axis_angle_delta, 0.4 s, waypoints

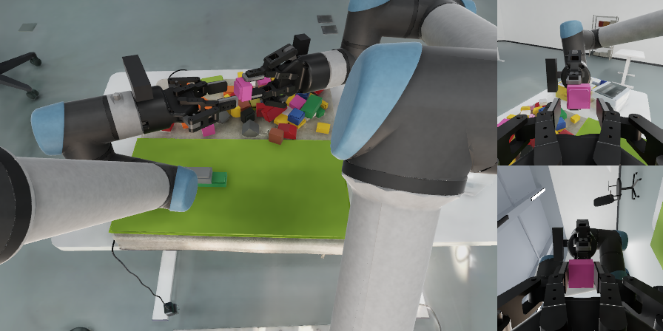R 557 -1 215, -41 90 15, -14 10 -99, 29. L 525 52 221, 40 -90 -15, -90 -42 9, 44. Camera 86 -6 625, 57 2 -82, 0 -100 -3

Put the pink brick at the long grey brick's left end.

right gripper: 0.0
left position: 0.4 -1.1 0.3; rotation: 0.40 -0.19 0.90 4.2; gripper: 4.4
